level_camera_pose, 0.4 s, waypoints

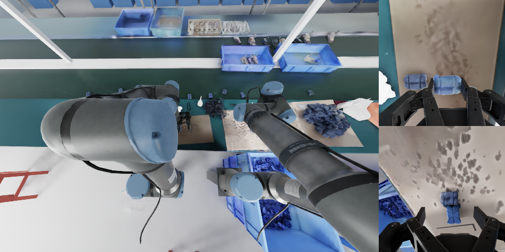R 432 669 273, 24 95 -18, 32 9 94, 87. L -91 713 269, 5 100 2, 9 1 -100, 47. Camera 759, -2 93 37, 100 2 0
R608667318524595482532509594087 L477678317505600502509501400047

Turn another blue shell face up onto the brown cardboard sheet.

R609668318526595485531507595088 L477679317503600502508501400008
